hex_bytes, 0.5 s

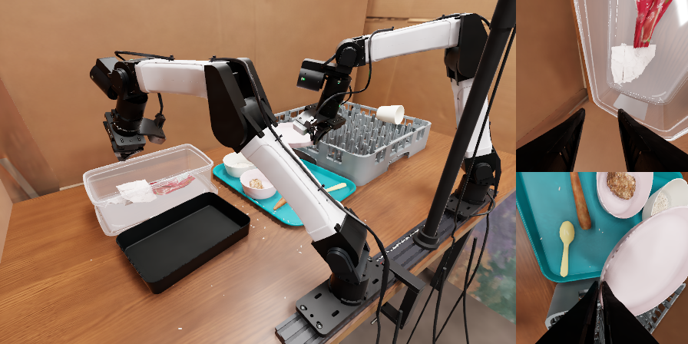R 165 316 731, -19 96 21, -65 -28 71, 4. L -358 297 630, -50 82 30, 47 54 -70, 45. Camera 475, 0 50 87, 100 1 0

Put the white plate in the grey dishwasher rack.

4E58A181D8217BF8DCFFF9DC91D72F7038AF5D080D
